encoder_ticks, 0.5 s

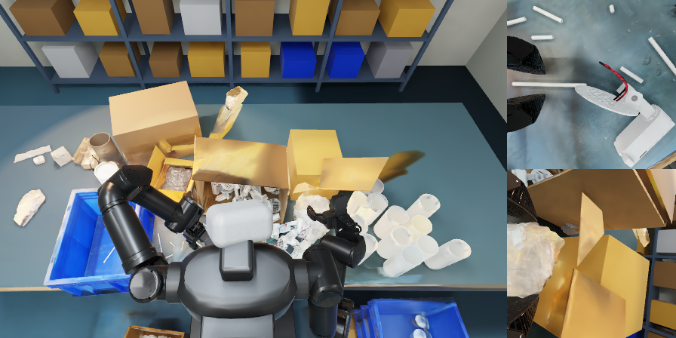R joints 18 -8 -28 -154 19 70 59, 385 -342 216, 81 19 -56, 26 -96 5, 92. L joints 68 149 26 -130 32 37 -18, 286 192 15, -1 0 -100, -79 61 0, 25. Camera -189 -20 1315, 56 -3 -82, -3 -100 2
2251,1961,1733,298,2264,2840,2721,92,2820,3740,2348,568,2417,2472,1839,25

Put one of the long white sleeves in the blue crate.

2251,1961,1733,298,2264,2840,2721,92,2821,3741,2347,569,2412,2470,1838,0
